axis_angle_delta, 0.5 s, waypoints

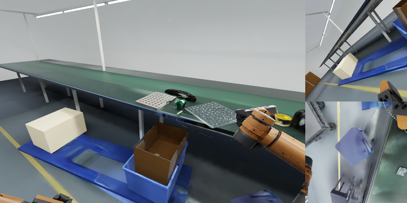R 764 -554 13, -24 -7 -97, -38 93 3, 37, tips -96 -77 145, -97 -113 142, -72 -131 146, -37 -90 43, -19 -109 34. L 571 502 -292, 88 28 -38, 27 -96 -7, 151, tips -94 46 167, -183 208 115, -159 232 111, -37 91 42, -18 109 35. Base. Camera 82 0 492, 92 1 -40, 1 -100 -1

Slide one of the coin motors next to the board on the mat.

right position: -0.4 -0.3 0.0; rotation: -0.84 -0.50 -0.18 0.1; gripper: 3.7; thumb: 0.0 -0.1 -0.1; middle: 0.0 -0.1 0.0; ring: 0.0 0.0 0.0; little: 0.0 0.0 0.0
left position: 0.0 0.0 0.0; thumb: 0.0 0.0 0.0; index: 0.0 0.0 0.0; middle: 0.0 0.0 0.0; ring: 0.0 0.0 0.0; little: 0.0 0.0 -0.1
